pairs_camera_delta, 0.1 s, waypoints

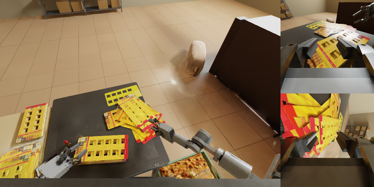R 79 211 923, -51 -13 85, -34 -87 -34, 52. L -345 322 782, 49 -32 81, 85 40 -35, 51. Base. Camera 940, 0 -65 -76

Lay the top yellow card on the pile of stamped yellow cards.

done
